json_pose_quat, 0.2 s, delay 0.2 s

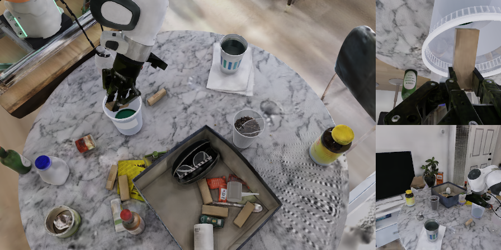R 457 -76 152, -1 -63 -77, 100 -1 -1, 25. Camera 914 -271 897, -29 34 -89, 76 65 0
{"arm": {"position": [0.457, -0.076, 0.152], "rotation": [0.233, 0.668, 0.663, -0.243], "gripper": 0.025}}

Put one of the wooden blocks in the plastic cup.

{"arm": {"position": [0.462, -0.074, 0.129], "rotation": [0.229, 0.672, 0.665, -0.234], "gripper": 0.000}}
